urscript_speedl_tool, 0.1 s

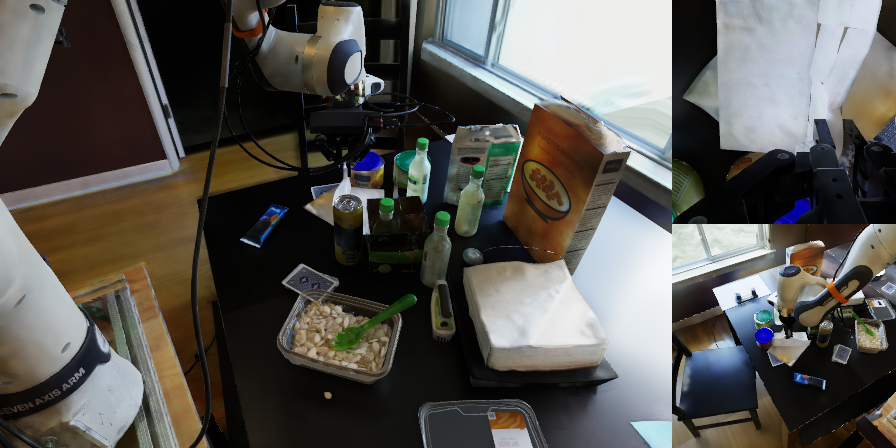R 2 529 801, 1 100 1, -100 1 6, 9. Camera 635, -2 65 76, 100 4 0

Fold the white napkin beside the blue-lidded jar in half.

speedl(in_tool([0.001, -0.097, 0.031, 0.28, 0.02, 0.05]), a=5)
rq_move(255)
